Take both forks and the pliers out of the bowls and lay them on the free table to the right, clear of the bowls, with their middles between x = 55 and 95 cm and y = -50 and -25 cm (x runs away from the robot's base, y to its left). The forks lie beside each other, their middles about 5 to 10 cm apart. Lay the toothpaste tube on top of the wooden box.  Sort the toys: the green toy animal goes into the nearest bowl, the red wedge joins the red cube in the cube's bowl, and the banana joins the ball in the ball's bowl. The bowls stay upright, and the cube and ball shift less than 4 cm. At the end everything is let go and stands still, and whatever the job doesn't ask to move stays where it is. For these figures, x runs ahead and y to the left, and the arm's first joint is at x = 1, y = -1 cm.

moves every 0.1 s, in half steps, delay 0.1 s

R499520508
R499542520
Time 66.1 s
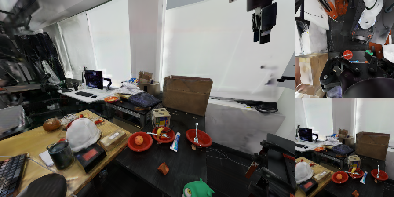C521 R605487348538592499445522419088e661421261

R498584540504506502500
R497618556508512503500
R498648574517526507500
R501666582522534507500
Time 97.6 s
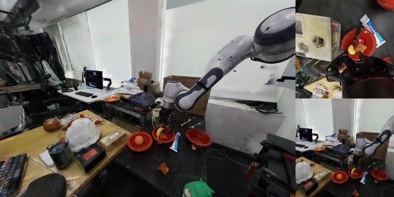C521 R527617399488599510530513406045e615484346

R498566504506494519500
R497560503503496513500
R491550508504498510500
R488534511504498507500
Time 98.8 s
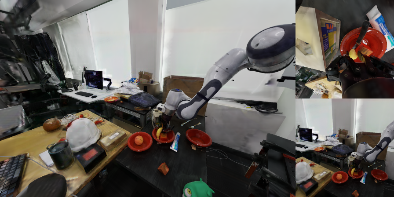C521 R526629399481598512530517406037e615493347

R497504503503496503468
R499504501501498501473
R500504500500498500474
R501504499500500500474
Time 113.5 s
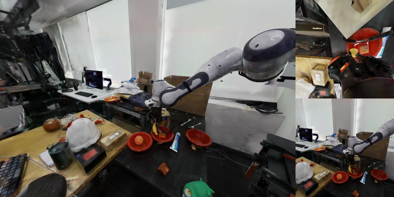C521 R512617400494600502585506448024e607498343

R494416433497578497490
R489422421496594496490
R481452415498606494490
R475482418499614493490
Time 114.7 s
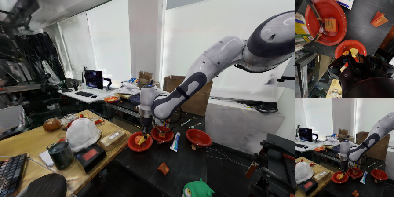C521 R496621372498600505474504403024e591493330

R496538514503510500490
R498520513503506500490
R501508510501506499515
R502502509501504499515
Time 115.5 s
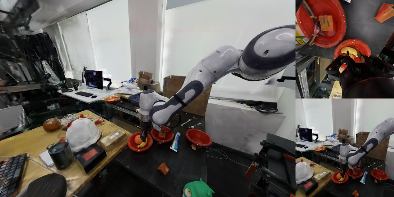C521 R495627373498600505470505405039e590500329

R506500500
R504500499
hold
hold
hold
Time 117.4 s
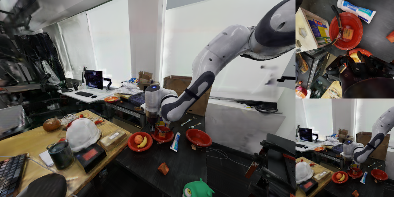C521 R511617383507595529498530404039e591483328

R645498521548426449500
R635502519546430446500
R620504514537442451500
R610506509530454455500
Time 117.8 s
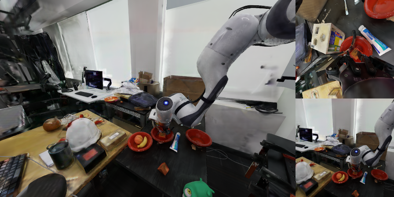C521 R531618391515580558541548423039e588476321

R590502505519468467500
R574500502510478478500
R549500494504488489500
R533500489500492494500
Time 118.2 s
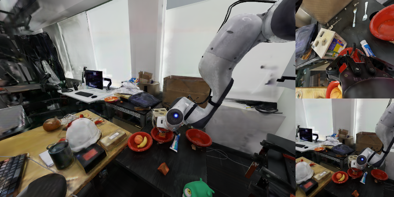C521 R543619395518570569560548436039e585476316

R519500483497494497500
R513500478497494497500
R511500477
R511500477
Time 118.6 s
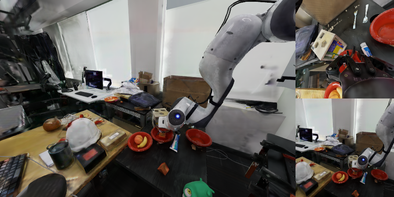C521 R544619396518569570561548437039e585476316

R511500479
R508498485
R505498490
R500498494
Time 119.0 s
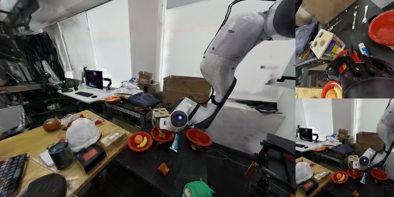C521 R546618394518569570563547438039e585474316

R497500497
R496504498
R497506500
R499506501
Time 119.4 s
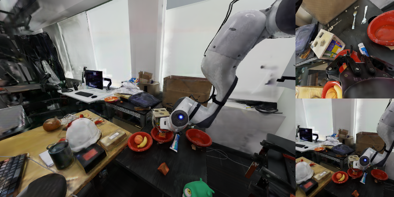C521 R546618393518569570563547438039e585473316

R500506503
R500506503
R500506503
R499504501
R497504503
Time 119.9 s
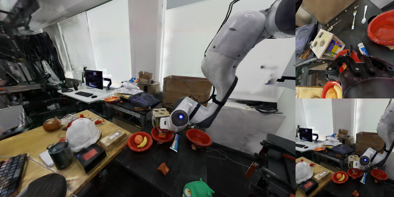C521 R546618393518569570563547438039e585473316

R496504501
R496502501
R497502503
R497502503
R497502503
R497502503
R497502503
R499504501
R500504503
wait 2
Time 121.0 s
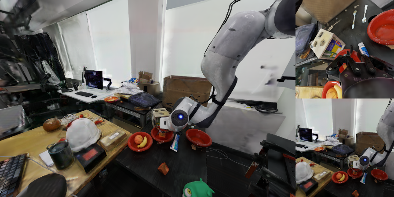C521 R546618393518569570563547438039e585474316

hold
hold
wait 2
R506510510499496501500
R513524523500490503500
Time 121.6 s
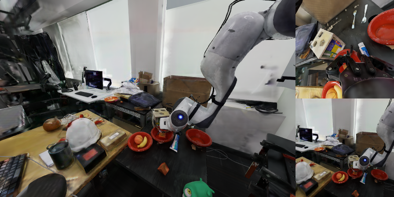C521 R546619393517569570563547438039e585474317

R515534535500490503500
R517542541503494503500
R511540536
R501536531
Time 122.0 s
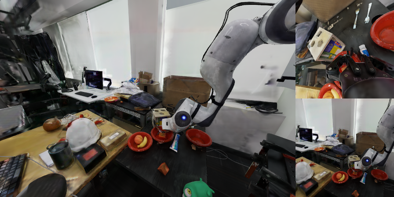C521 R549623398514570570566546441039e586477319

R496526522
R493520519
R495510512
R497506508
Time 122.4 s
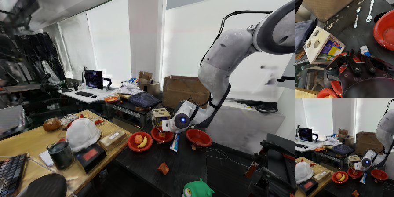C521 R549627401514569571567546442039e586482321

R497502505
R497500503
R497500503501502504461
R499500501501502504461
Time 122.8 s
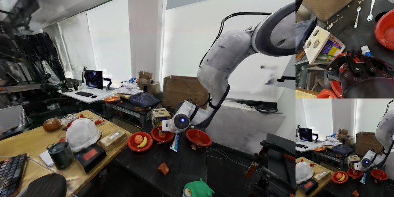C521 R549627401514569571566547442037e586483321

R499500501500502503464
R500500500501500501474
R500498500500500500482
R501500499500500500485
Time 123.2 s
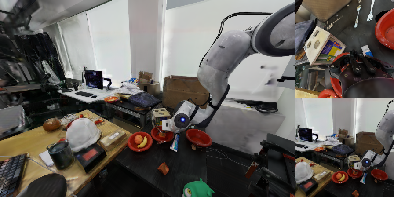C521 R548627402513569571565548441015e586483321

R501500499500500500485
R501500499500500500485
hold
hold
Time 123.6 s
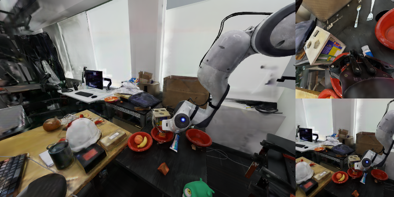C521 R548627402513569571565548441015e586483321

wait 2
R500492500
R500486500
R499480501
R499474501
R497468503
R497462503
R497456503
R499452501
R500450500500500500490
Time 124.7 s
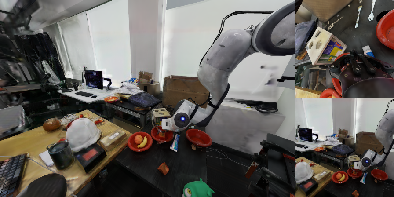C521 R548626403512569571565549442015e586482321

R501450499
R503448497499498501490
R503446497
R506442498498496504490
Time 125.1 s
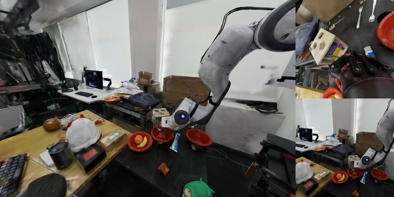C521 R547622403511569571564549442015e586480321

R506440498
R506438498498498507490
R506438498496498511490
R509436498495498515490
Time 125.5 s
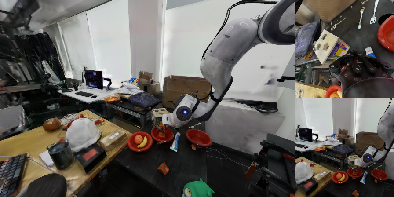C521 R547618404508570571564551443015e588476320

R510434499492498518490
R513444499494500514490
R511454498495502510490
R507464496
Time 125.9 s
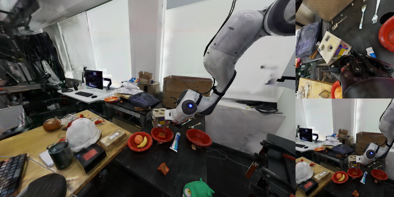C521 R547613404502572569562553442015e590471321

R505472493
R502474493
R500474494
R499476496
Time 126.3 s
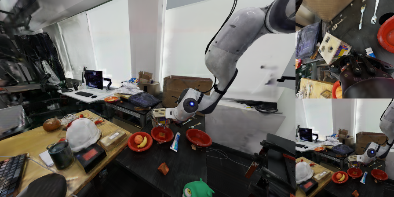C521 R548612404502573568561554441015e591469321

R499480496
R500488497
R503496500
R503502503
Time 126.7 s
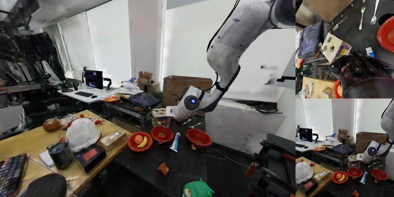C521 R547609403501573568560554441015e592467321

R502506506
R501506504
R498504504
R497504503
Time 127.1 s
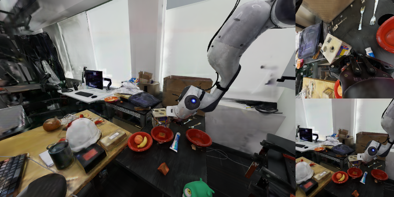C521 R548609403501573568560554441015e593466321

R497504503
R497504503
R498504504
R499504501
R499504501
R497504503
R497504503
R497504503
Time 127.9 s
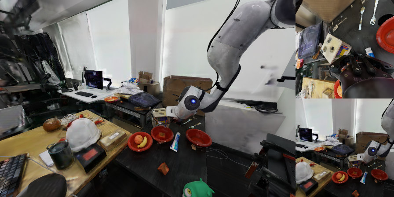C521 R548609403502573568560554441015e593466321

R497502503
R497502503
hold
hold
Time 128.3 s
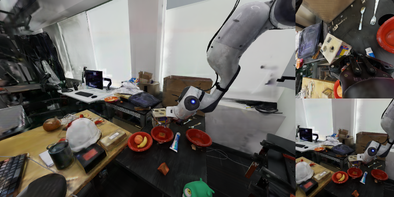C521 R548609404502573568560554441015e592467321

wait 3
R501478499
R501458499497502503490
R509436508489506512490
R520418517482512522490
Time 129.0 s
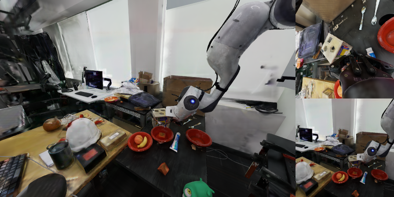C521 R547608404501573569560554441015e593466322

R549420534465524536490
R575426548455534548490
R593448557447544555490
R578464543458536543490
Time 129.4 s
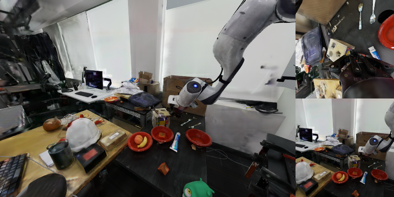C521 R551599411496582557542554427015e602461327

R567482537458538543490
R539488514467528535490
R533500516461534537490
R528500513467528529490
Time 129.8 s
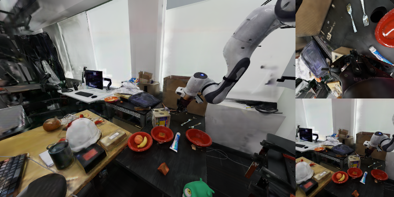C521 R563598421489590542516543411015e620461338

R545512535457538536490
R552538556451552538490
R556562576445566541490
R547590595455576537490
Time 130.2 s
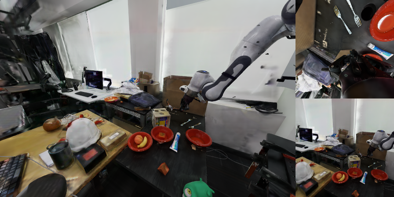C521 R572600426483595525489524403015e638465346

R532612600464582532490
R509632594473578524490
R491642586476576518490
R484634578484562512490
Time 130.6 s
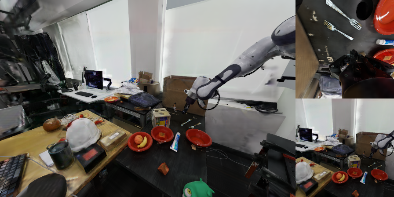C521 R581614438477596514451501413015e648483353

R483626574490548506490
R483604563496532504490
R487584552499520501490
R490566541501514501490
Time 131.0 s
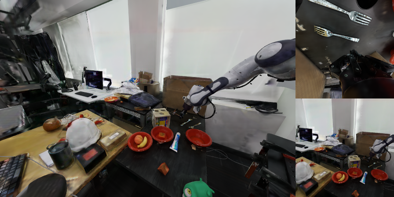C521 R580632445476596512434493425015e643503355

R492552534503510500490
R494532527503506500490
R493518519
R495506515501502499515
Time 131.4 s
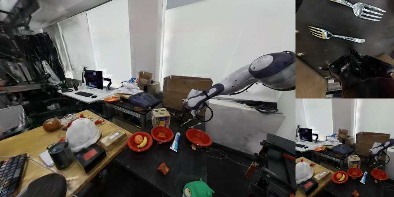C521 R580640449476596513431493428015e640513354

R495500512500502500515
R495496510500502500515
R496500504500502500507
R496504498
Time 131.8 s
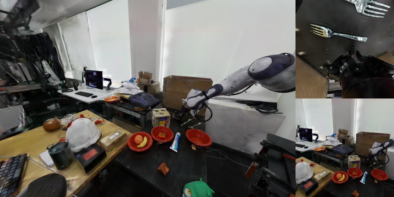C521 R580640451477596514431494428030e639515354

R497506497
R500506497
R504504499
R506502500
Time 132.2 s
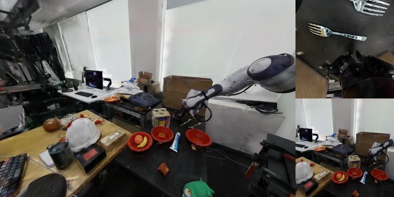C521 R579640450476596514430493429030e638515353

hold
hold
hold
hold
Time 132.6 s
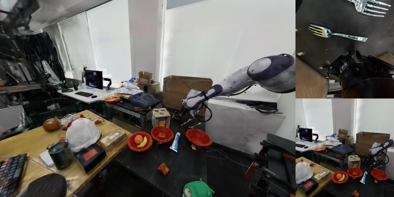C521 R579641450477596514430494429030e638515353

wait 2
R503482497
R507466493
R510444475497504500500
R511426455496508501500
R504418414486534499500
R500418377476556497500
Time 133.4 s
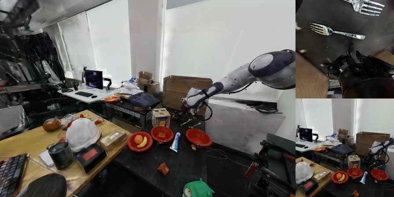C521 R579636450476596515429493430030e638509354

R489428346466580492510
R483436330461594489510
R475446327463604485515
R472454330466608482507
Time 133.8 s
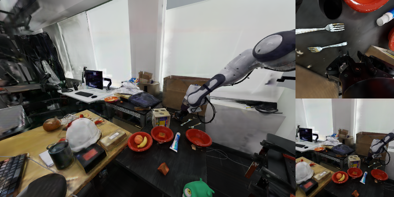C521 R574629433482598507408486462040e633492353

R469466338470610478509
R468476346473610476500
R468488365477598475500
R469498381482586476500
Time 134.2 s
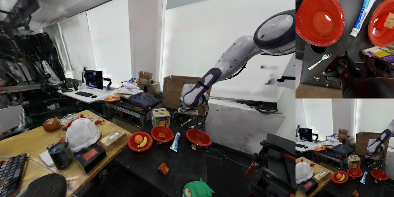C521 R566626413492600499402493517050e618480346

R479510407487562482500
R490520426491542487500
R507516451492524491500
R515512468495514494500
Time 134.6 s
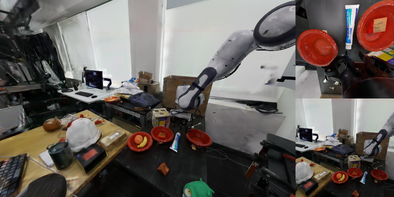C521 R559627401499600495411502545050e607477339

R517508477495510497500
R514508480495506497500
R510508478495504497500
R509506476495504497500
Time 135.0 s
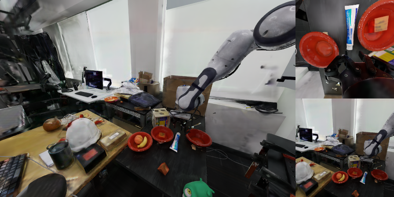C521 R560627400500600495412503548050e606477339

R506506479
R502504485
R499500490
R498498494
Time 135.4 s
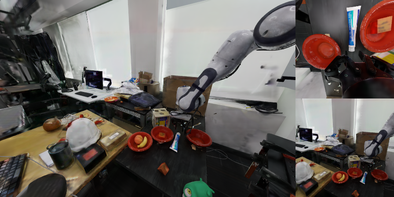C521 R562628398502600493413505550050e606477339

R499496499
R500496500
R501496501
R501496501
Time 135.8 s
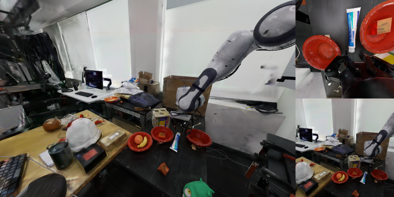C521 R561629397501600492413505550050e606477339

R501496501
R501496501
R501496501
hold
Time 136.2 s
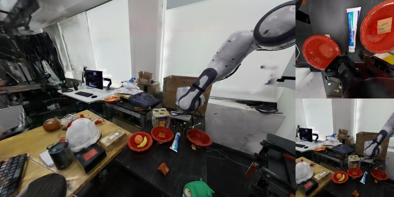C521 R561629398502600492413505549050e606477339

hold
hold
hold
hold
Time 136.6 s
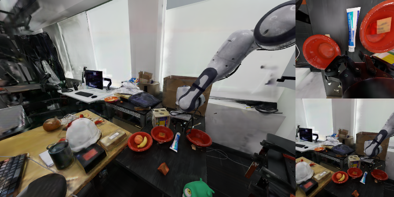C521 R561628398501600492413505549050e607477339

hold
R499520499
R495538497500500503500
R493556498
R493574501
R491574508
R488572513505500503500
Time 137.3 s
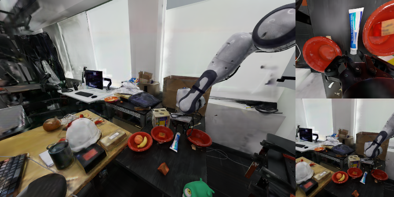C521 R562632395502600490413507549050e606479340

R486560518505500503500
R485550519507500505500
R483538520505500503500
R485530519505500503500
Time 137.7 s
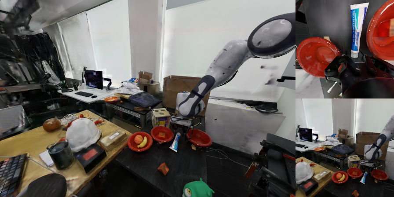C521 R562638395502600490413507549050e606484340

R485524519505500503500
R486522518505500503500
R488522516505500503460
R488522516505500503460
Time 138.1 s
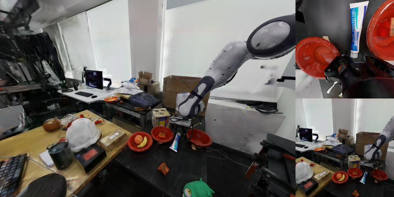C521 R562639395502600491413506549049e606485341

R491520514504500502460
R492516509504500502462
R495510507503500500468
R497512503503500500468
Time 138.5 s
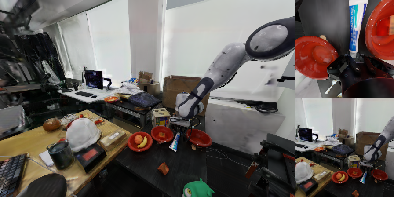C521 R561640397501600492413505550031e605487341

R499512501503500500469
R499512501
R499512501
R500512500
R501512501
R501502499
R503492495
R508472491
R511450485
R514434482
